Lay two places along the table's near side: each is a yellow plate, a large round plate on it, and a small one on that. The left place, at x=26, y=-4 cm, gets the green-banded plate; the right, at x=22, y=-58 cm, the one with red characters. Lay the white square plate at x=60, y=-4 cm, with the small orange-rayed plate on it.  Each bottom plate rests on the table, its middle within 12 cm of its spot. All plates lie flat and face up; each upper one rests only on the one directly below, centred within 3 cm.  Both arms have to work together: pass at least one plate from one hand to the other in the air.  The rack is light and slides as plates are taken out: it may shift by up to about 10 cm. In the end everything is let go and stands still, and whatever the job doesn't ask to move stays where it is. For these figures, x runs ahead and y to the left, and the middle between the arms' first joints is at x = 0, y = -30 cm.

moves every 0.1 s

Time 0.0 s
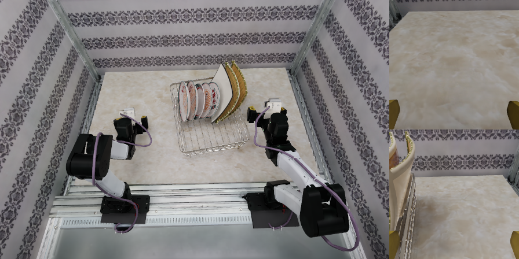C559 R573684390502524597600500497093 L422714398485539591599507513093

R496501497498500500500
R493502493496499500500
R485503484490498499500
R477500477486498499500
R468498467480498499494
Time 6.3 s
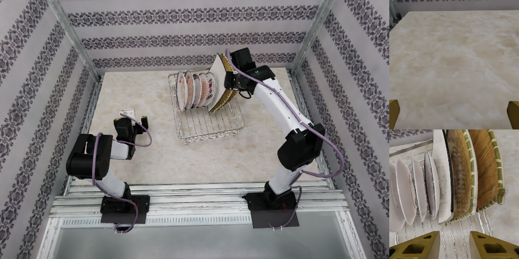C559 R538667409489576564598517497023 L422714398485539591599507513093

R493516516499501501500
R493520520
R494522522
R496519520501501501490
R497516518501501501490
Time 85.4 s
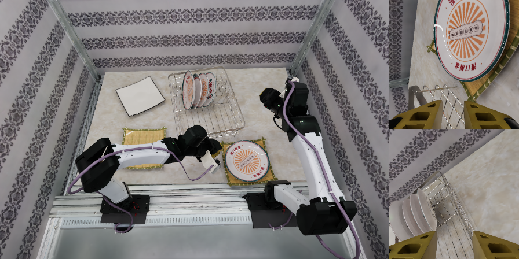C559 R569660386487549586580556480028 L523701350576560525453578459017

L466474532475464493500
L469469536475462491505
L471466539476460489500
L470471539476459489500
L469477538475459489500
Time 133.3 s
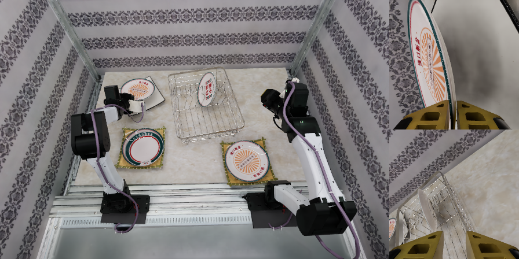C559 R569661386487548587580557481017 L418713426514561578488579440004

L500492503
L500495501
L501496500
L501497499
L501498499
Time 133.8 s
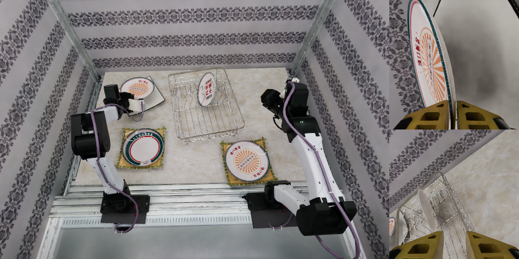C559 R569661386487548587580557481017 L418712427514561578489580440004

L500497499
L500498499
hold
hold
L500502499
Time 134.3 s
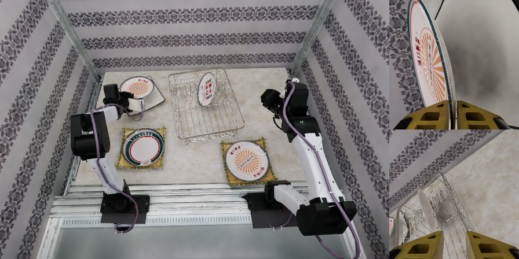C559 R569661386487548587580557481017 L418711427514560579489580441004

L499502499
L499502499
L499502499
L500506499
L500509499
L500517499499501499497
L500524499
L501533498498501498497
L502544497497501497497
L502549495495501497497
L503547494495501497497
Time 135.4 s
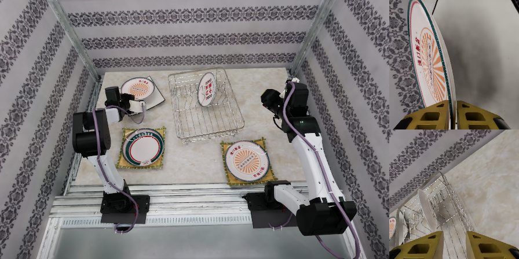C559 R569661386487548587580557481017 L418716427514559580489581442004

L503535495495502498497
L502526496496502498497
L502522496494502498514
L502521496493502499509
L502519493491501499511
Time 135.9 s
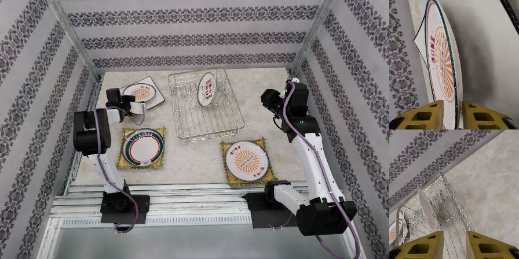C559 R569661386487548587580557481017 L418718428514559579489581442014

L501518490490501499500
L500518482489501500500
L498515476489501500500
L497505469490501500500
L495499462490501500500
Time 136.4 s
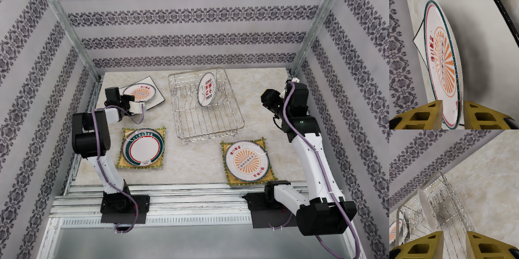C559 R569661386487548587580557481017 L418714425514561578490579440016

L502495459489499498500
L510495459488498495500
L530494462486494490500
L544493466484490485500
L563492471483485480500
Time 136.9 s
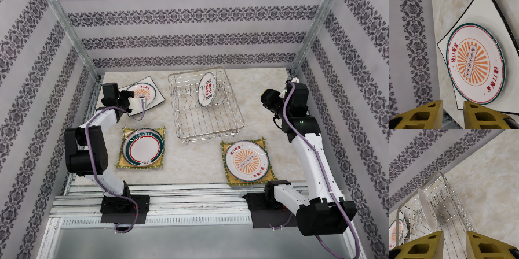C559 R569661386487548587580557481017 L427697417516558579498581441016

L569492476483480477500
L567487482484475476506
L564483486485472475506
L561486487485470475506
L561492488485468476500
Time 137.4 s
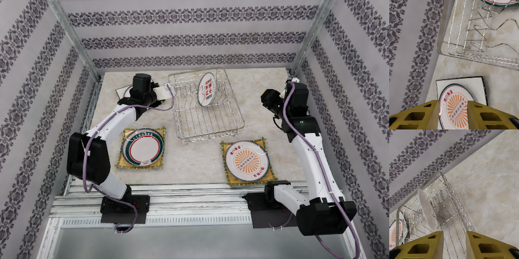C559 R569661386487548587580557481017 L462681413522557579535571439023

L563506489485467476505
L565521493483467477500
L565539494482466478500
L564544496482466479500
L562545496485466480500
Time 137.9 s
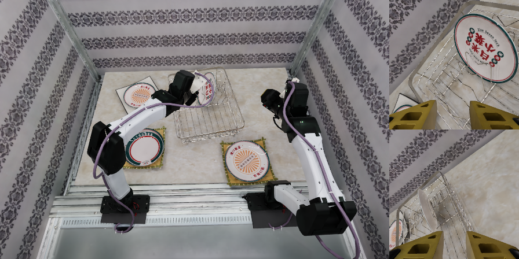C559 R569661386487548587580557481017 L497676410521557579573544448026

L560544497487467481500
L548545497489470485500
L538548498489473489500
L520547499490478495500
L508545500492482500500
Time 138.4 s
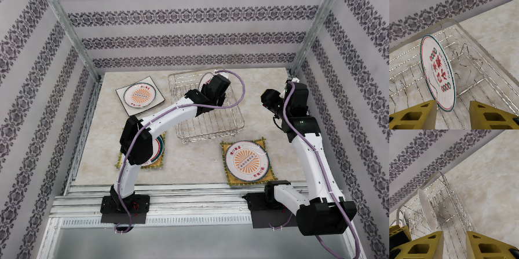C559 R569661386487548587580557481017 L521680409518557580593517467026

L496542499493487505500
L492539499494491508500
L491537499494494509500
L492537500495496510500
L493537500495497511500
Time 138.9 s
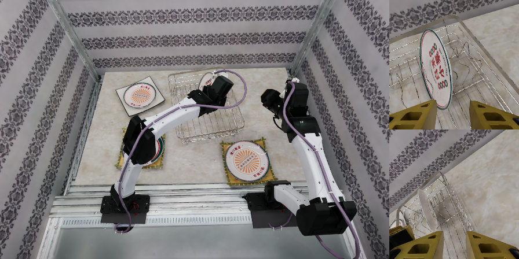C559 R569661386487548587580557481017 L522681409515558580596512473026

L493537500495497511500
L494534499495497510500
L495525498496498508500
L497510498498499504500
hold
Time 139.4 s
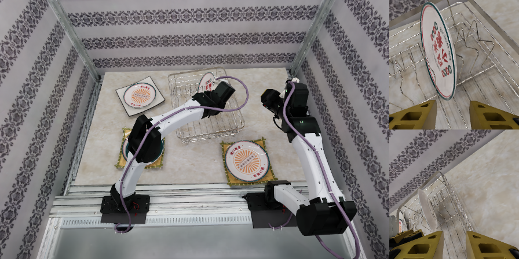C559 R569661386487548587580557481017 L520691409506563577595521475026

L501495501
L501495501
L501496501
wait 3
L501502502
L501504504
L501510510
L502515515501500499500
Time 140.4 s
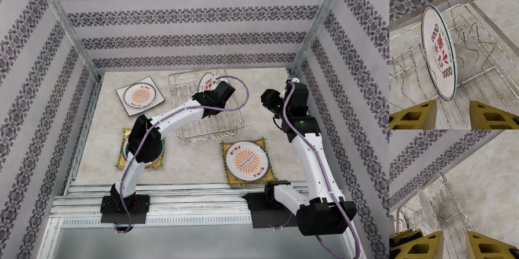C559 R569661386487548587580557481017 L520691409506563577595521475026

L504522521
L505525526
L503523530
L503518531501501497500
L504513526501502497494
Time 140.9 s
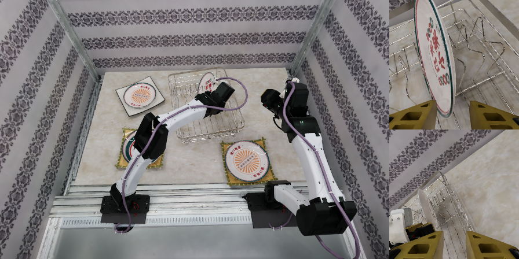C559 R569661386487548587580557481017 L520700417504563578595521478026

L506510522501503497494
L506508516501503498500
L506507513501503498500
L504506510500503498500
L503504509500503498500
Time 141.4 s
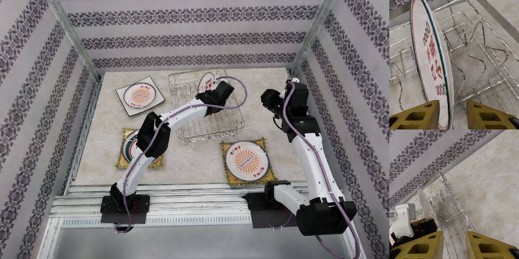C559 R569661386487548587580557481017 L521701420505562578595520478021

L502504508500503498500
L502504508500503499500
L502504508
L501504506
L501504504
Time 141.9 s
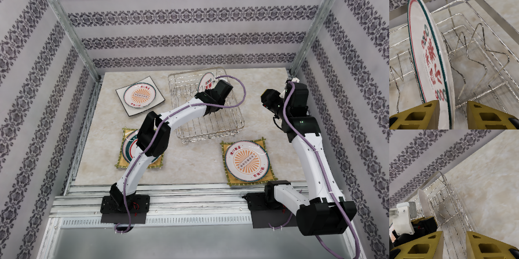C559 R569661386487548587580557481017 L521702422507562578595519476021

L502501501
L502500500
hold
hold
hold
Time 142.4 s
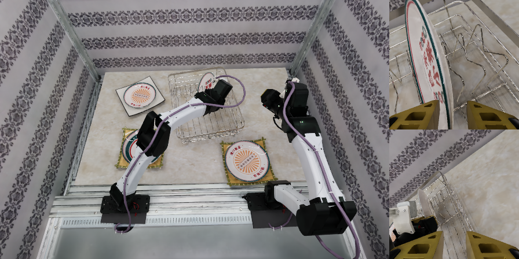C559 R569661386487548587580557481017 L522702422508562578595519475021

L500500499500499500479
L500500499500499500479
L500500499500500500493
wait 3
L500498499500500499498
L499495499501500497498
L498488499501500493498
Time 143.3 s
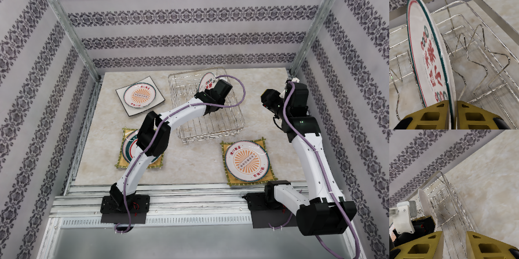C559 R569661386487548587580557481017 L522702422508562578595518475003

L499480498502500489498
L497469497503500484498
L496458497504500479498
L499447497506500477498
L504437497508501477498
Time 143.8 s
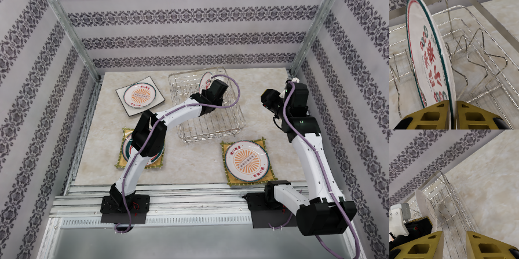C559 R569661386487548587580557481017 L521700421515560578596508475003

L508426498512501481498
L508417499516502484498
L507414499518502488498
L505413499519502490498
L503419499517501493498
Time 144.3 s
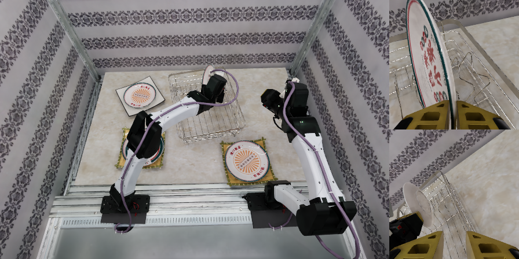C559 R569661386487548587580557481017 L523689422522553582596503473003

L503424498516501494498
L501430498515500493498
L498438498513499493498
L497442498512498493498
L497443498511498492498
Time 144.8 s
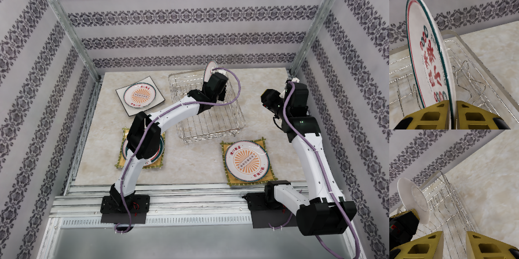C559 R569661386487548587580557481017 L524685422523550584595506471003

L497443498511498492498
L497443498511498491498
L497446499510499492498
L497455500508499493498
L498472501505499495498
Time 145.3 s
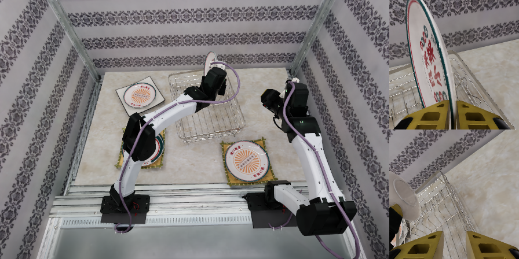C559 R569661386487548587580557481017 L524670422525540588596502473003

L500493501
L501509500
L501515500497501502498
L501515500497501502498
L501515500497501502498
L501515500497501502498
L501514500497501502498
L501514500497501502498
L501514500497501502498
L501514500497501502498
L502513499498501502498
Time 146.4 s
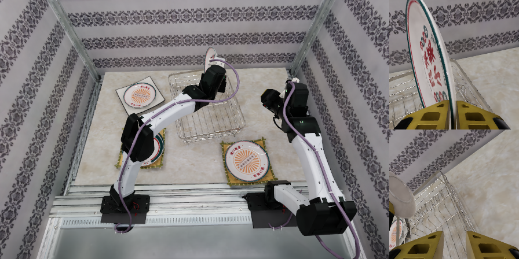C559 R569661386487548587580557481017 L523668422525538589596500473003

L501511500
L501508500
L501504501
L501502501
hold
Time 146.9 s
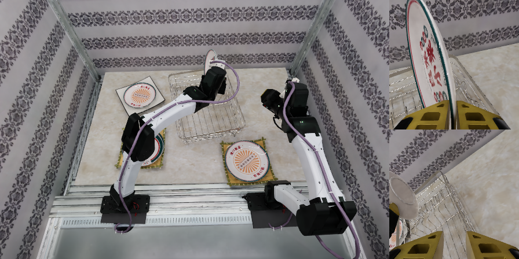C559 R569661386487548587580557481017 L524671422525540588596501472003

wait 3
L500498500
L500498500
L500498500
L500498500
L500498500
L498495496501502502498
L497492492503504505498
L492487481506511510498
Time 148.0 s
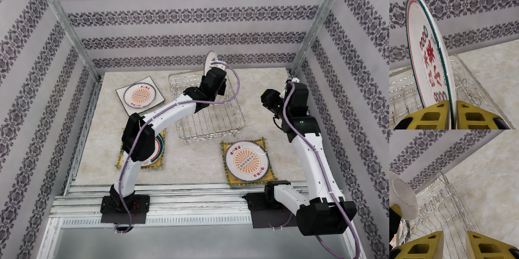C559 R569661386487548587580557481017 L523676420525543587595508469003

L489477471509517514498
L485460459515525516498
L486440453521530516498
L486441449524534516498
L487452448525535518498
